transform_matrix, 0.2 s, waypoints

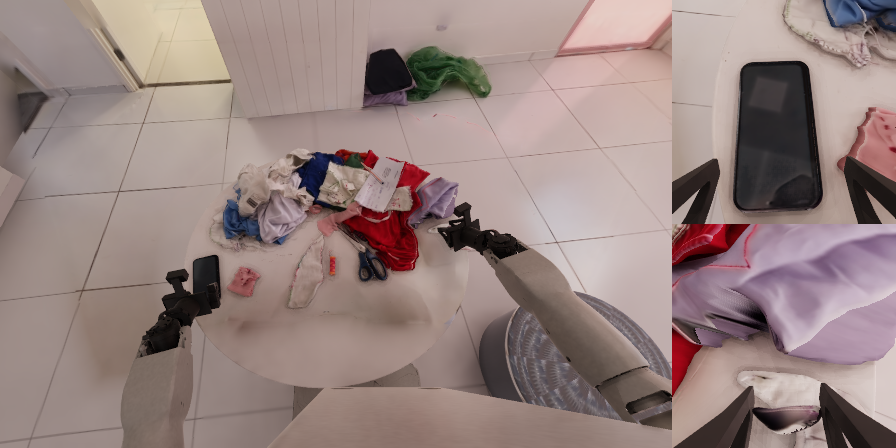R 577 -290 39, 67 37 -65, 48 -88 0, 45. L 368 473 62, 69 14 -71, 20 -98 0, 89. Base. Head 0 62. Camera 162 60 845, 47 2 -88, 0 -100 -2
right matrix: 0.567 0.481 0.669 0.577 0.310 -0.877 0.368 -0.290 0.764 -0.002 -0.646 0.039; gripper: 0.045
left matrix: 0.693 0.202 0.692 0.368 0.145 -0.979 0.140 0.473 0.706 0.003 -0.708 0.062; gripper: 0.089
base: 0.000 0.000 0.000
head: 0.000 1.081

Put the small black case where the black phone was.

right matrix: 0.559 0.514 0.651 0.571 0.336 -0.858 0.389 -0.292 0.758 0.001 -0.652 0.043; gripper: 0.036
left matrix: 0.726 0.197 0.658 0.363 0.139 -0.980 0.139 0.463 0.673 -0.010 -0.740 0.062; gripper: 0.046
